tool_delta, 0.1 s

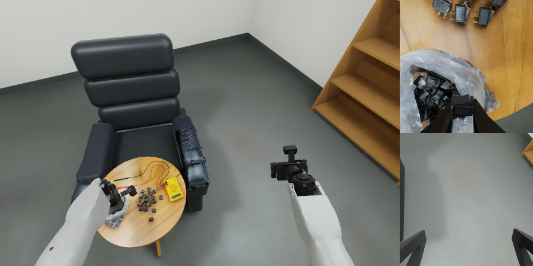R 359 737 429, 11 62 78, 99 -17 0, 89. L -380 939 310, 0 100 0, 51 -1 -86, 20. Base. Camera 1022, 0 78 63, 100 0 0

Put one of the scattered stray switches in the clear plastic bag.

L505486494501500503483 B500500500
